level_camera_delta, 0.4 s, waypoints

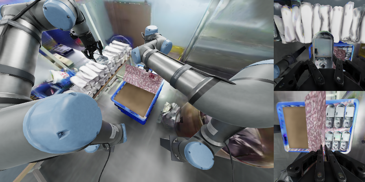R 64 525 516, -3 100 -4, 49 5 87, 9. L -306 353 488, 0 100 0, 50 0 86, 67. Camera 761, -6 87 49, 100 7 0

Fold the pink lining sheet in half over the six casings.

R512509519497500502491 L500500500500500500487
